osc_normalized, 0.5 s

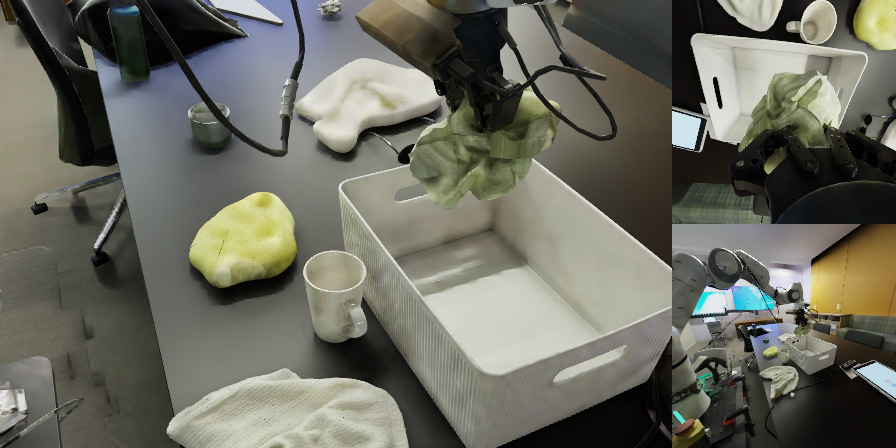R 725 234 300, 18 3 -98, -13 99 1, 44. Camera 329 -349 695, 28 74 -61, 93 -36 0

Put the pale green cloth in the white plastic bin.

[0.036, -0.008, -0.352, -0.002, 0.053, -0.019, 0.88]
